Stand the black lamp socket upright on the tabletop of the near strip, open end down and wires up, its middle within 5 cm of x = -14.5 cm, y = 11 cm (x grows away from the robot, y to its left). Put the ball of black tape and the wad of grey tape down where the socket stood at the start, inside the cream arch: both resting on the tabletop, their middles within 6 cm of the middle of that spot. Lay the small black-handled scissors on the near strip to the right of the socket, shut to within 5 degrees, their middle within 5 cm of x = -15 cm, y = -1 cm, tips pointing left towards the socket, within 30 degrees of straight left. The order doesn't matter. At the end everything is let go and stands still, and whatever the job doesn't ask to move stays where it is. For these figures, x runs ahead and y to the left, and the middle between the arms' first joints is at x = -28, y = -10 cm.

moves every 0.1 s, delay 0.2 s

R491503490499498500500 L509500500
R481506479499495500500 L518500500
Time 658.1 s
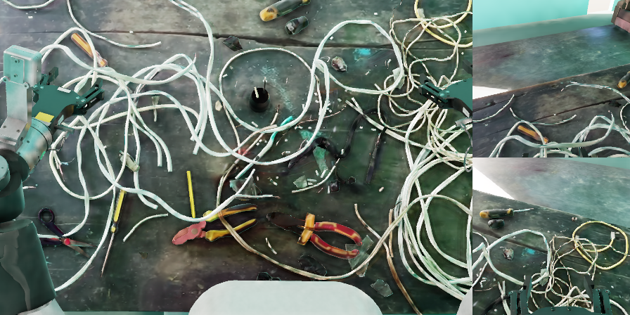C577 R589735342475557578595499531071e588728217 L434733337523556579596501472071e436726211

R467512463496483499493 L535500500
R457516452494473497493 L546500500500502500500
R459518447493467494492 L555499500499505499500
R457518445492463493495 L556499500497506500500
R459518446492462491500e556467497 L557498500496508501500
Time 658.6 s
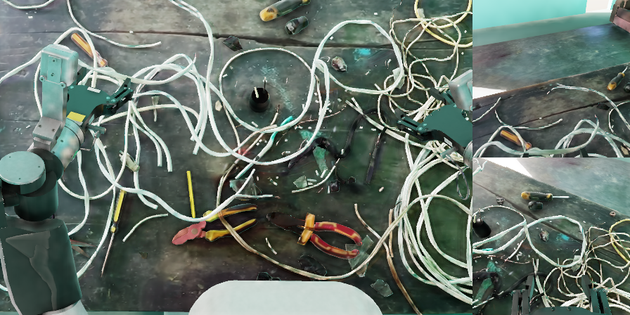C577 R569741321449564557574499567062e600721209 L454734338525558577595501469071e441727214

R458518447493462491500e555464507 L557497501496511502500
R459519445495461490500 L556499501495515503500
R458518445496461490500 L555501501495518503500
R457515448498461490500e530475535 L553506500494520504500
R456514449500461491500e524478544 L552510499494521505500
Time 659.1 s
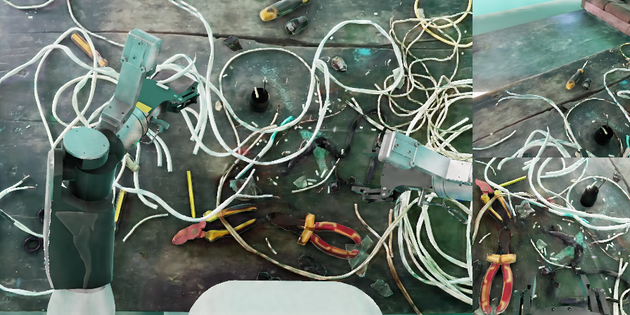C577 R550749295436576513520500598060e618710213 L480734338538565566587500450071e443728223

R459514448501461491500 L544519498492510507500
R458513449502461492500 L538526496491501508500e577512505
R456510453503466494500e495494555 L541533486489493505500e592512485
R461510456504470495500e489496554 L540538478489489504500e591505472
R471507468503481497500 L534529475492492501500e564501470
